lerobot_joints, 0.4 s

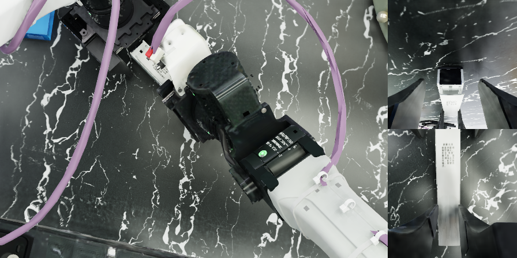R joints 48 102 56 -1 -5 -5, 281 25 41, 39 57 -73, 83 -56 0, 27. L joints -22 122 90 -59 6 -78, 339 113 21, -6 -10 -99, 84 -54 1, 67. Camera 143 -9 767, 13 3 -99, 22 -98 0
{"right_j1.pos": 48.0, "right_j2.pos": 102.0, "right_j3.pos": 56.0, "right_j4.pos": -0.9, "right_j5.pos": -5.5, "right_j6.pos": -4.7, "right_grip.pos": 30, "left_j1.pos": -21.8, "left_j2.pos": 122.2, "left_j3.pos": 89.5, "left_j4.pos": -59.0, "left_j5.pos": 6.4, "left_j6.pos": -77.6, "left_grip.pos": 72}

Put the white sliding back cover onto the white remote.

{"right_j1.pos": 47.9, "right_j2.pos": 101.4, "right_j3.pos": 55.7, "right_j4.pos": -0.5, "right_j5.pos": -5.6, "right_j6.pos": -4.7, "right_grip.pos": 0, "left_j1.pos": -21.8, "left_j2.pos": 122.2, "left_j3.pos": 89.5, "left_j4.pos": -59.0, "left_j5.pos": 6.4, "left_j6.pos": -77.6, "left_grip.pos": 72}
